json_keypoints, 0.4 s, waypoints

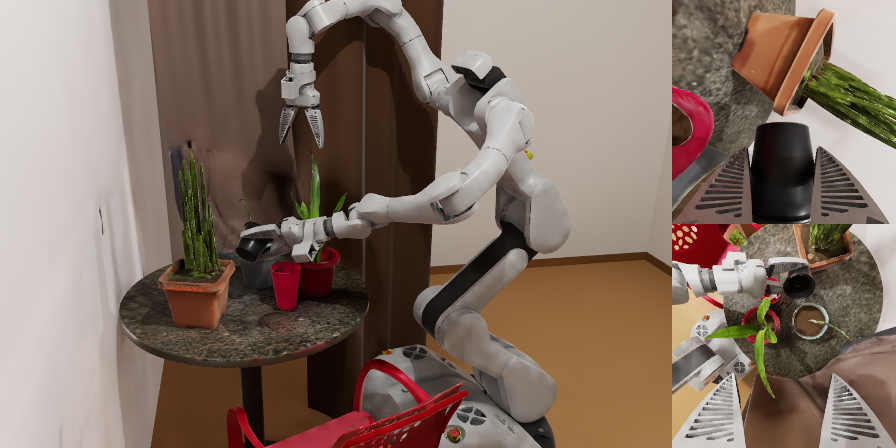R 457 -232 454, 1 -2 -100, 72 -69 2, 119. L 651 -107 192, 78 -54 -30, 50 26 83, 85. Camera 1030 1619 895, -33 -88 -34, -94 35 0
{"right": {"points": [455.4, -229.9, 574.2, 407.0, -184.2, 452.5, 507.2, -280.7, 456.0]}, "left": {"points": [557.4, -42.0, 228.0, 677.5, -93.9, 235.5, 625.2, -120.9, 148.3]}}

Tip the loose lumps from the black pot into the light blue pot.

{"left": {"points": [586.6, -84.8, 221.4, 697.2, -151.8, 230.9, 654.8, -162.3, 143.0]}}
